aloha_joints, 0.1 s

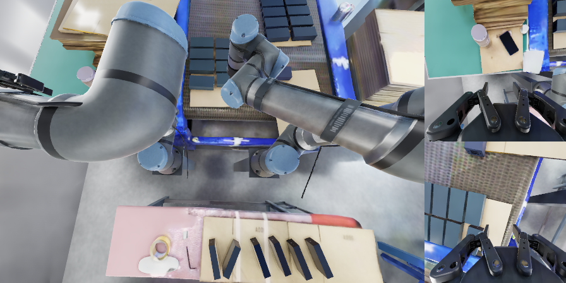R joints -40 -80 -125 -62 83 123, 378 -73 294, 12 -4 -99, -96 -27 -10, 60. L joints -5 -73 -101 -95 83 88, 197 619 486, 13 0 -99, -7 -100 -1, 62. Camera -57 19 911, 22 1 -98, 3 -100 0
[-0.092, -1.280, -1.766, -1.654, 1.446, 1.534, 0.71, -0.706, -1.395, -2.188, -1.084, 1.454, 2.141, 0.68]

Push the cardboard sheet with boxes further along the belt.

[-0.043, -1.404, -1.702, -1.604, 1.524, 1.594, 0.70, -0.661, -1.548, -2.228, -0.902, 1.507, 2.356, 0.69]
